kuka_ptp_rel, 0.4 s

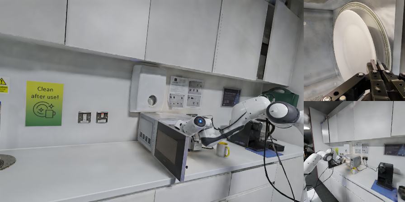R joints -6 39 26 -88 -90 152 -1, 826 193 101, 79 -12 -60, -59 6 -80, 3. Camera -138 970 477, 86 -50 -9, -49 -87 11

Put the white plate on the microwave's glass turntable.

PTP_REL {A1 0.69, A2 2.94, A3 -0.12, A4 4.24, A5 3.64, A6 -0.35, A7 -4.81}
GRIP(0.1)
